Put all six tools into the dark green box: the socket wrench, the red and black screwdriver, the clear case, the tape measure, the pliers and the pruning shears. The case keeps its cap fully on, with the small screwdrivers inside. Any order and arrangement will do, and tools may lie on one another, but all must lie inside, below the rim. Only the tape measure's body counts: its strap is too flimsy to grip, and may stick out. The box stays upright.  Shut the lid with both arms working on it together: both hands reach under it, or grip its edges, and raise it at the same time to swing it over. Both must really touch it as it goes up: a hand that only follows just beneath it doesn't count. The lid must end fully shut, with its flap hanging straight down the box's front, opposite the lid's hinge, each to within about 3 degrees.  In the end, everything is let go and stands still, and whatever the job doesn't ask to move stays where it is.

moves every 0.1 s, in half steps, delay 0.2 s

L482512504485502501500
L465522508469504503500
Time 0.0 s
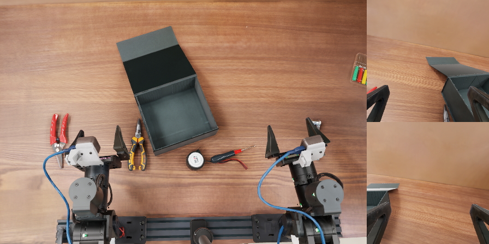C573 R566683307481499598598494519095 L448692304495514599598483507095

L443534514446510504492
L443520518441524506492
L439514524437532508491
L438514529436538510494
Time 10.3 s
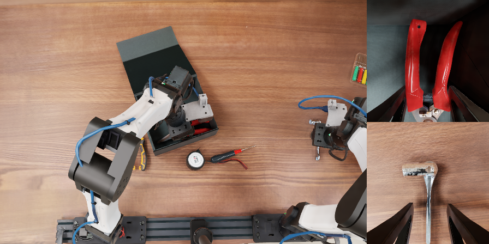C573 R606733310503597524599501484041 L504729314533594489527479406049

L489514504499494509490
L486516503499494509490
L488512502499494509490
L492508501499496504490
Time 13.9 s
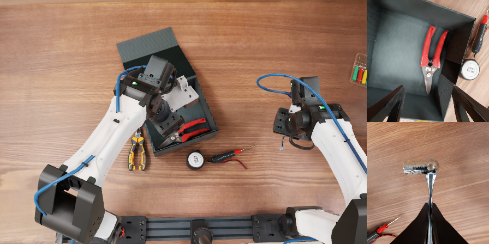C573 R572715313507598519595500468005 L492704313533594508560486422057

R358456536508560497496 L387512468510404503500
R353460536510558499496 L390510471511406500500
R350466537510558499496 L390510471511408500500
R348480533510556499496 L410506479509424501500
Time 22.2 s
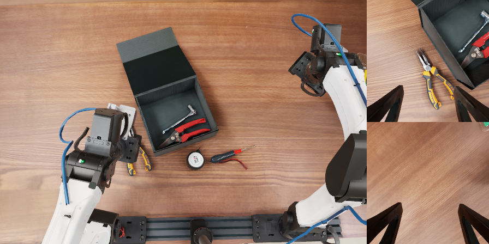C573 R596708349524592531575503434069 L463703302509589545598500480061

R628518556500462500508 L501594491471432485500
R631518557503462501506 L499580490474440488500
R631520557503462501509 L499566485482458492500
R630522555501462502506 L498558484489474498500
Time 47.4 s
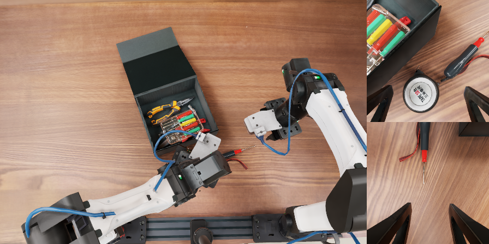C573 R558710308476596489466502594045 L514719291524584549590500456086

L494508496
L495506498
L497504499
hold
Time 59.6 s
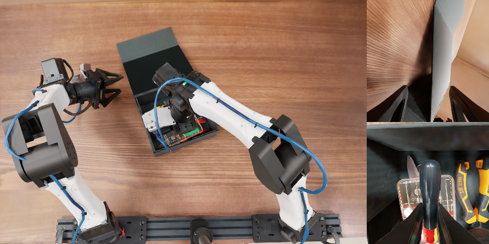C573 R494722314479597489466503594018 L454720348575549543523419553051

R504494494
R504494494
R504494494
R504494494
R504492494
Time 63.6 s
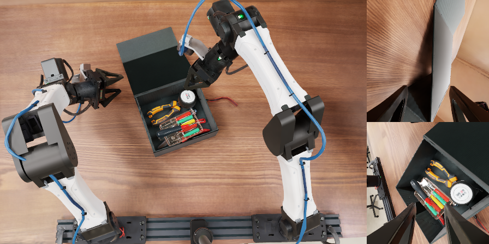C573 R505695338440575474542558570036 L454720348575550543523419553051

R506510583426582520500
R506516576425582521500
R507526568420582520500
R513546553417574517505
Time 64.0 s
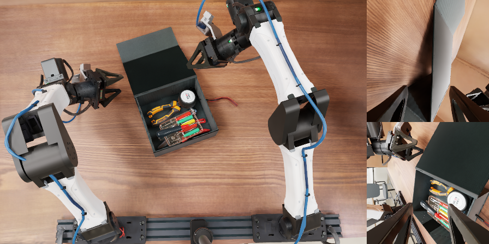C573 R507694352423561484555577532042 L454720348575550543523419553051

R516536552425566516505
R515558548447546513500
R516590543463526509500
R512604528472512506500
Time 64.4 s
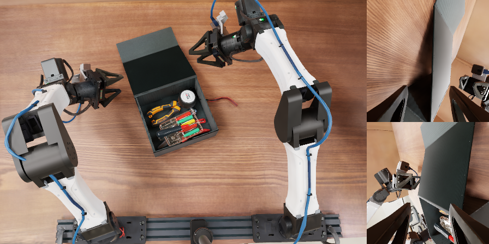C573 R509704364414551498551585488047 L454720348575550543523419553051

R508618516475506502500
R504584511484504502500
R502546506490502501500
R501526504492502501500
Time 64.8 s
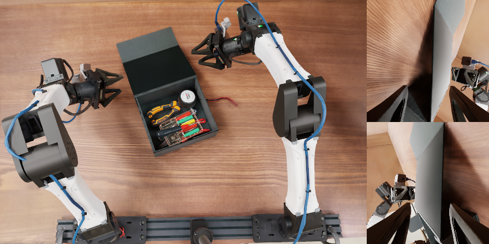C573 R511716368413549499548584476047 L454720348575550543523419553051

R503526501492502501500
R503526501490502501500
R503526501490502501500
R503526503492502501500
R501520504
R501504504
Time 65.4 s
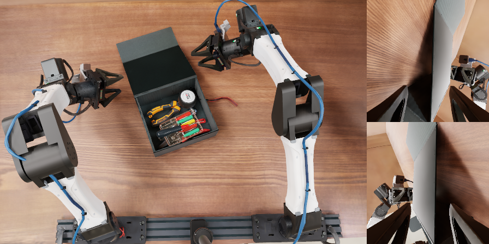C573 R511719368413549498548584474047 L454720348575550543523419553051

R499492504
R499490504
R499494503
hold
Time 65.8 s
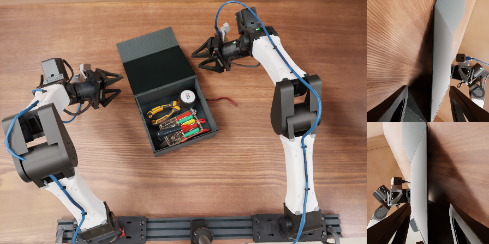C573 R511721369413549498548583471047 L454720348575550543523419553051

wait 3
R480510499 L517508511
R461520499 L533516520
R450532497 L545528524
R437548484493498498500 L562538518490500497500
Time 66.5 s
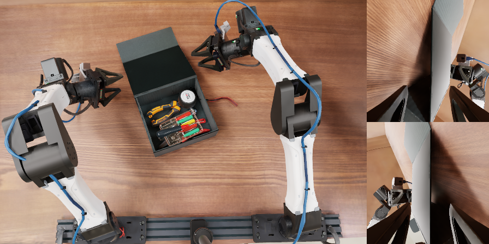C573 R510720370412548500547584473047 L453720350575549545523417551051

R446554479488498496500 L556538508488500496500
R463554479487500494500 L542536498485498495500
R483542487489502493495 L528530490485498495495
R493532492494502494495 L521526486486498497495
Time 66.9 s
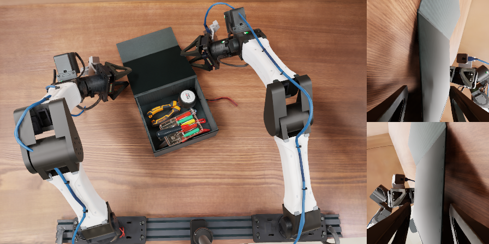C573 R502722370411546499545586475047 L460723356575548546525416548051

R495528491496502495495 L520520484490500497495
R495526491499500496495 L519516487495502498495
R493522492506496498495 L517508489502506499495
R493516492511492500495 L517502489511510500495
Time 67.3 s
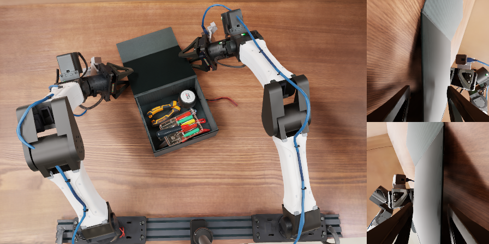C573 R501723371411546499545586474041 L460724356574549546523417550044

R490500497525484506495 L517490494524516502495
R489486500536478511495 L516478496536522504495
R488470502550474516495 L517464494545528507495
R489452506562470518495 L515450495557532511495
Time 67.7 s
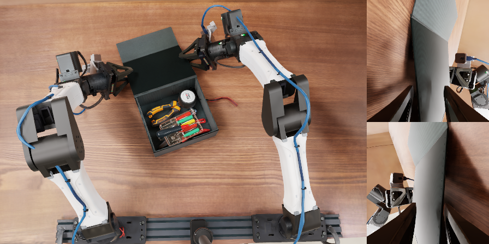C573 R500723371411545499544587480033 L460723358575547547527414543037

R492438503571468515495 L514436493566536517495
R495428498577466513495 L512424492570536524495
R498412494583464513495 L510410488575536531495
R499396490589464511495 L512398487580536535495
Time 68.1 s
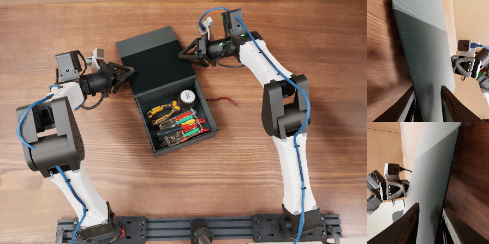C573 R500721371409541499541591508026 L462720357578542546537409519030

R503384486592466507495 L515394484583538536495
R506384481591466506495 L519394476583538536495
R512396468589468504495 L525404468583538536495
R514410461589470504495 L526418459582534539495
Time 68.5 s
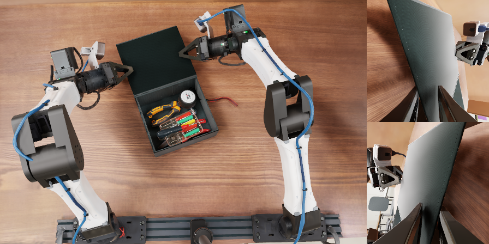C573 R499713370408538498533582546019 L461711356578541547553417484023

R515424454590476502495 L530434447576526541495
R515436452589482498495 L530448442573516544495
R515446448586490492517 L532462440567512546504
R517454447587496488518 L532474435560510549506
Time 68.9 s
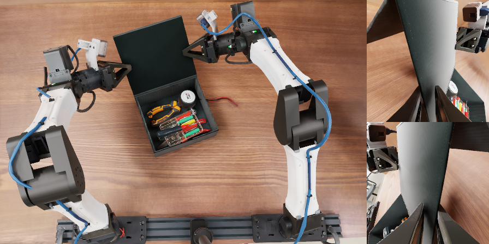C573 R502701365407536501523558578015 L462699352576537553564444448016

R525460440582492486522 L534486435561522546500
R533462437577486485512 L535492432565532545500
R561458433582478486505 L538500429574546539495
R590454430588474485500 L544504422582556534495
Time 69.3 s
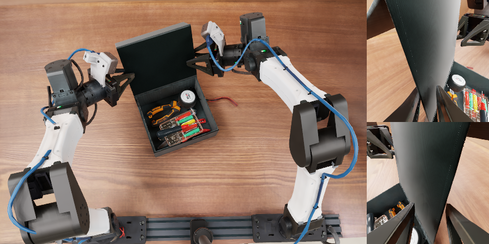C573 R505697356408536511521522595040 L465693343571535561569480431020

R598460435561482487495 L546508420584558534495
R587466441535488490495 L544512416584554534500
R556498437512492492495 L539514420584546538500
R535524430500496494495 L535520426585538542500
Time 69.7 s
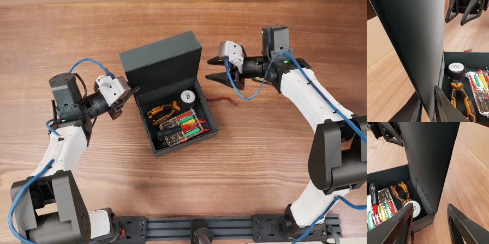C573 R519693346410540515514494599040 L470695335578528555551522417014

R520540425491500493495 L530526434581532543500
R516544426487502492495 L527532439577528543500
R513534440491504493495 L523538447571524538500
R511526454494504494495 L523542451563524535500
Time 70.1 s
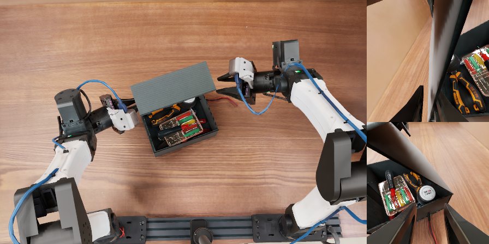C573 R525699336411544511512498599033 L473699326582524552528562427014

R507510472498502494495 L522542456543518525504
R505498485503502497495 L523544462529516517500
R506492492504502499495 L520538467516512509505
R505490490504502499495 L519534470506510504500
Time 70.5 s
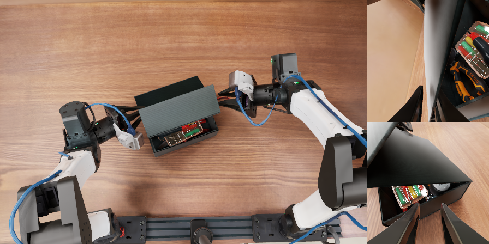C573 R526704330412547509513504599025 L475704322582523553509586449016

R503490490504502499495 L508520474505506502500
R503490490504502499495 L496512476504502501500
R502490495504502499495 L477502478503496501500
R501496497502500499495 L460496478502490499500
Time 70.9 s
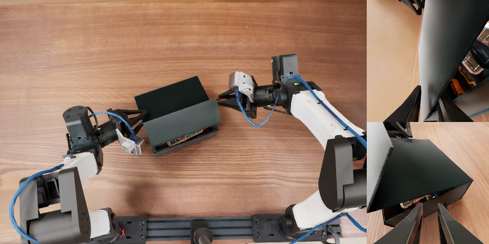C573 R526704329413548510513504599018 L475708320582523552504589454020

R502500499499500498495 L452482479503486497500
R500502500499500498495 L450472480502486495500
R500502500500500500495 L475480477500494494500
R500500500500500500495 L496486482
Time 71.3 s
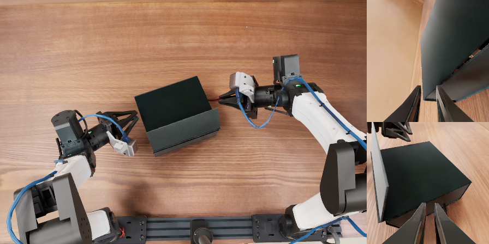C573 R526703329413548511513502599010 L467708320576525560507588454020

R499500498500500500495 L508490487503504497500
L508492487
L508492487
L509494488
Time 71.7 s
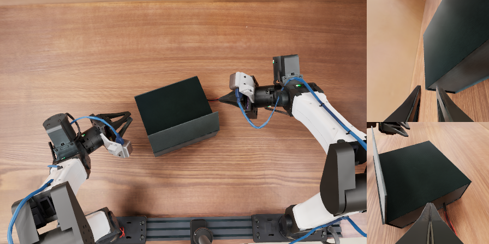C573 R526703329413548511514502599000 L464706319575524562509588454020

R500500500500500500508 L507496489
L507502489
L505504490
L504504492
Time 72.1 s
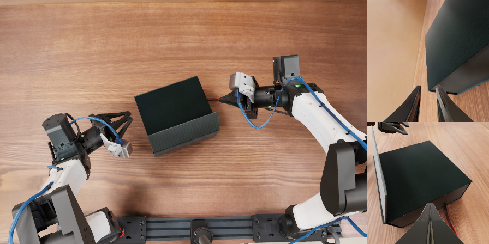C573 R526703329413548511514502599000 L464705318576523561509589455020

L501502497
hold
hold
hold
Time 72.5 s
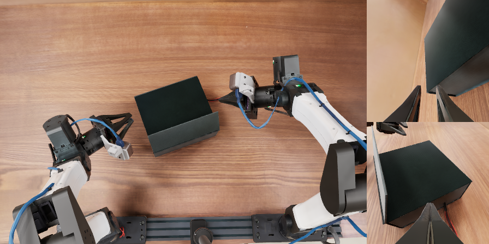C573 R526703329413548511514502599000 L465705317576523561510589455020

R481502488 L497492503490494491506
R462504476 L491480505483486483506
R451506447 L483460512470476468514
R449510429491502499500 L477448519457466458511
R480510420491504499500 L472442523448460449516
R507510419489504498500 L468442529442454444511
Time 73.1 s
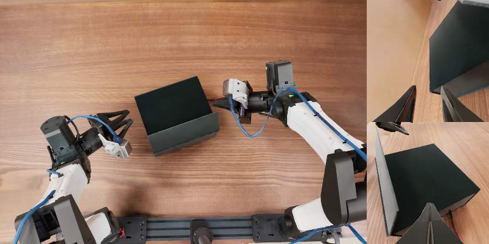C573 R521703324413547512513498599000 L464701317574520564521583449033

R522512418491504499500 L465442532440452445515
R524514419 L462440535442452444510
R525536423 L463438539457458458509
R522556431 L468444535469466467500
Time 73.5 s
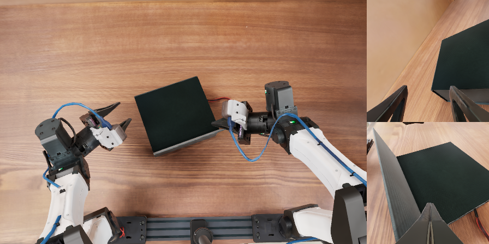C573 R521704310413548512514500599000 L461694318567521571551556435054

R516580450 L476460528481476481500
R510588462 L481470524493484492500
R499584492 L485474522500490500500
R490582512491498499500 L487474522503492503500
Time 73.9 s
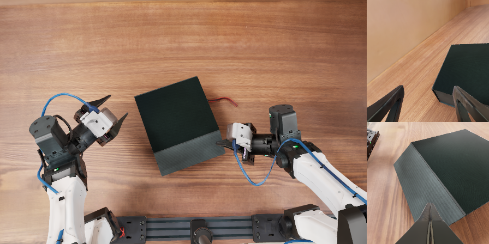C573 R524713299413547514515499599000 L459689320561523576569533435060

R486558526491498499500 L488474521506494506500
R487540524490498497500 L488474521506494506500
R484516533 L491482516506496504500
R481502543 L493490511
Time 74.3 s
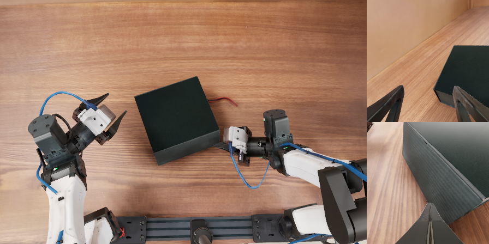C573 R524724301413548513515502599000 L457688321559524577571531436060

R484502533 L498496505
R488504519
R491502516
R492502513
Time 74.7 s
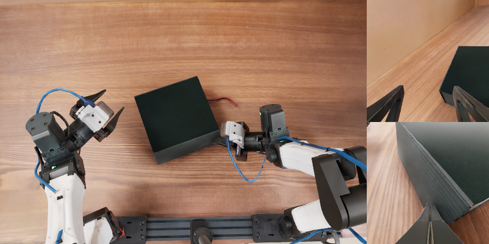C573 R523725304413548512515502599000 L456686323557523579571533438060

R493502515
R492502513
R494502513
R496500508
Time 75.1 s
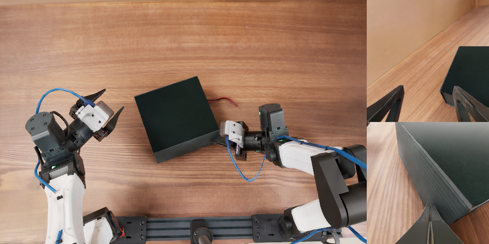C573 R522725305413548511514502599000 L456686323557523579571533438060

hold
hold
hold
R515500484
